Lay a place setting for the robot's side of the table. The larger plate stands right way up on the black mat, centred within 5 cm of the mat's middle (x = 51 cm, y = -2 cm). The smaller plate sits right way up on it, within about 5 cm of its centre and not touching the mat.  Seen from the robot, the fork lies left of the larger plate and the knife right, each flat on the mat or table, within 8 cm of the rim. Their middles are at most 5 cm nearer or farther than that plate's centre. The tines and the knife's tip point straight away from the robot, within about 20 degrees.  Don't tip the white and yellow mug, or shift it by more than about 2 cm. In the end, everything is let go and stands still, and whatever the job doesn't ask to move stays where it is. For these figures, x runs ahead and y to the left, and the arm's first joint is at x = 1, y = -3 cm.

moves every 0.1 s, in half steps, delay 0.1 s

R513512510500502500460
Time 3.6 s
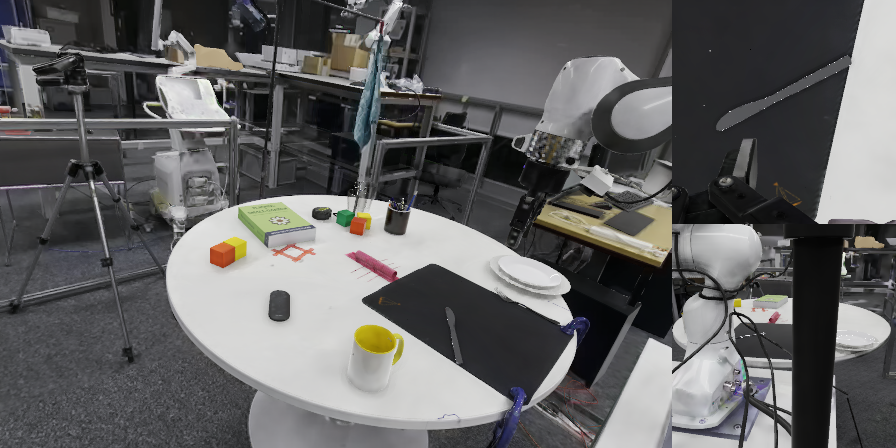C523 R601572416494600500437496422086e696464350

R529524521500502500460
R550544539499504498460
R568558556500504497460
R589574573500504497460
R602586583502504496468
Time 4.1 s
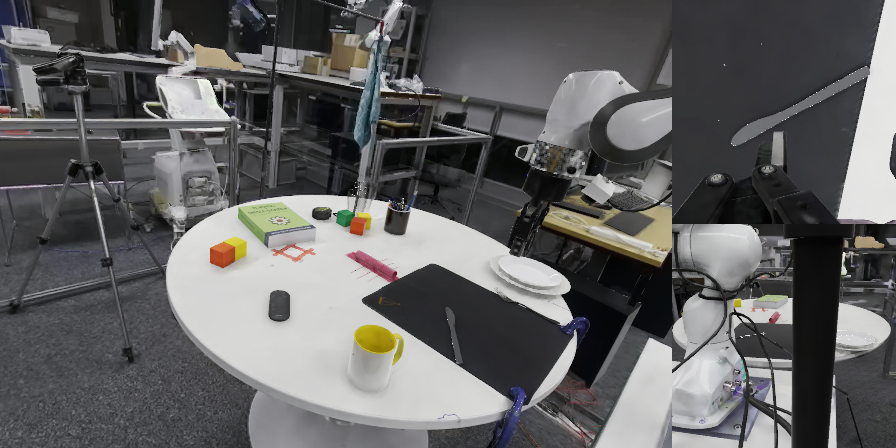C523 R606577419495600499435496424057e696464351

R612594590502504496477
R616600592502506496486
R616600592502506496495
R615602591502504496500
R615602591501504494500
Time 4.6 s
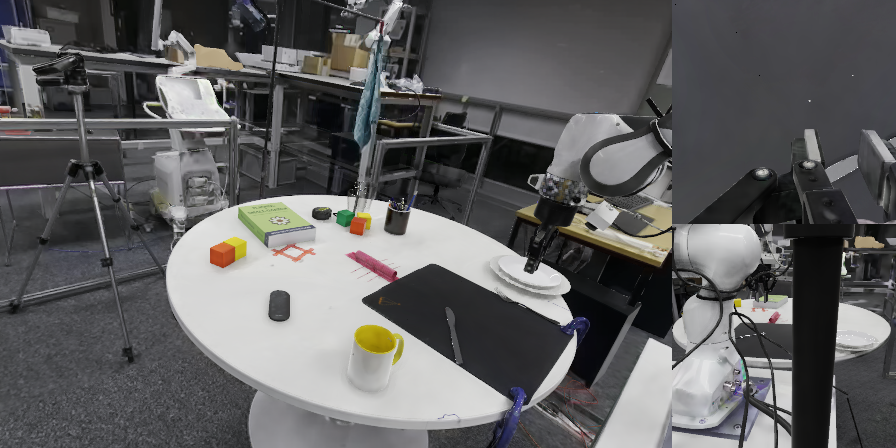C523 R628595436497600500431498428025e691464359

R615602593501504494500
R613602592501504494500
R612602593501504494500
R593598585
R577594577499504496500
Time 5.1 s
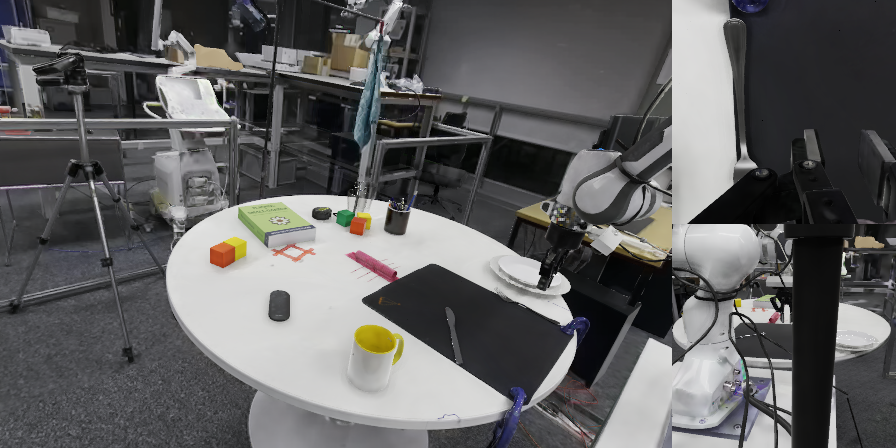C523 R648612449499600500428500431025e683466373

R549586561
R531578547
R514552535
R504530525
R497510520
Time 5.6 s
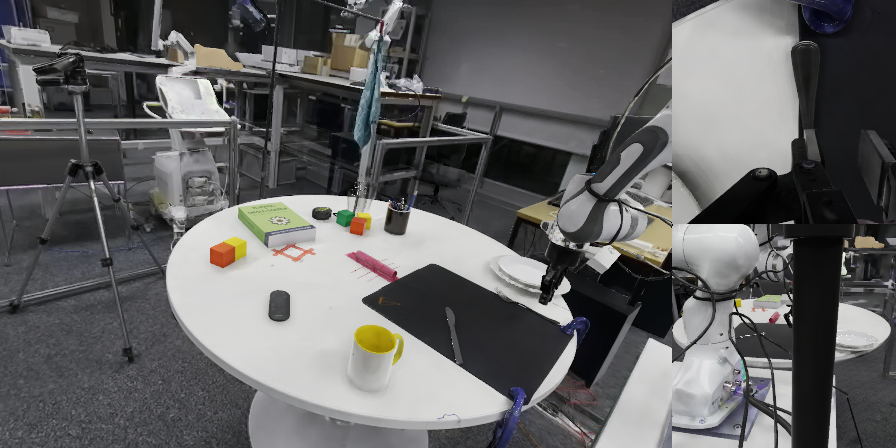C523 R659628457502600499426501433025e675472390

R496500518
R498496517
R498496514
R500498510
R502500506
